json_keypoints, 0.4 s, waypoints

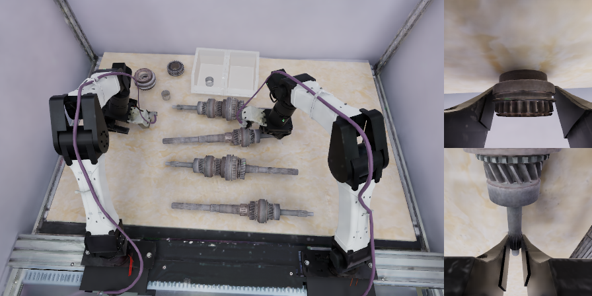R 396 -153 39, -1 18 -98, 99 11 1, 17. L 439 445 24, 0 36 -93, -100 4 2, 84. Camera -81 16 840, 46 2 -89, 4 -100 0
{"right": {"points": [398.0, -175.5, 157.4, 377.9, -155.4, 39.4, 414.8, -151.5, 39.6]}, "left": {"points": [438.8, 401.7, 135.9, 386.7, 446.8, 24.7, 490.5, 442.8, 23.0]}}

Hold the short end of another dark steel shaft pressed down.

{"right": {"points": [400.4, -184.5, 148.3, 387.1, -156.1, 32.1, 407.0, -153.6, 32.1]}, "left": {"points": [433.9, 400.6, 187.4, 387.1, 440.2, 75.8, 472.2, 436.9, 71.4]}}
